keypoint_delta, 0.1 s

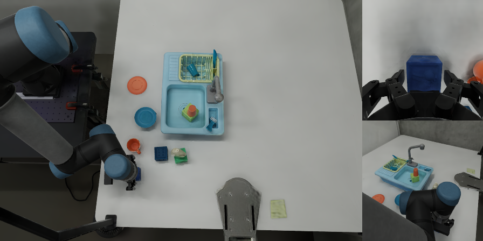R -202 1054 81, 0 100 0, -6 0 100, 70. Camera 1095, 0 96 29, 100 0 0

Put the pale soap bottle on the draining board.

R502483500499501505500501496
